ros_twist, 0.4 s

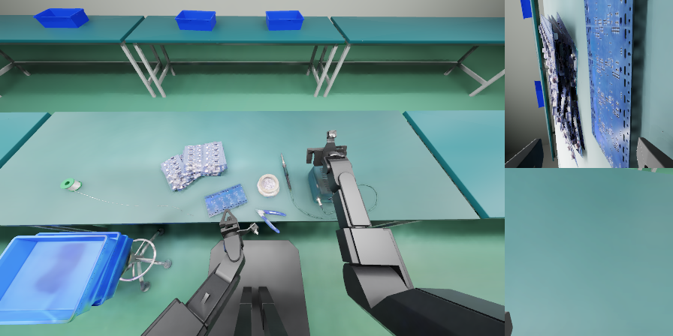R 608 -276 189, 84 -10 -53, -2 -99 16, 99. L 360 123 55, 91 27 -31, -30 -8 -95, 57. Base. Camera 220 26 702, 50 -1 -87, 0 -100 1

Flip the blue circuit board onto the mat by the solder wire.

right_twist: {linear: {x: 0.000, y: 0.000, z: 0.000}, angular: {x: 0.00, y: 0.00, z: 0.00}}
right_gripper: {position: 0.099}
left_twist: {linear: {x: 0.019, y: 0.000, z: -0.015}, angular: {x: 0.00, y: 0.00, z: 0.00}}
left_gripper: {position: 0.057}
cmd_vel: {linear: {x: 0.000, y: 0.000}, angular: {z: 0.000}}
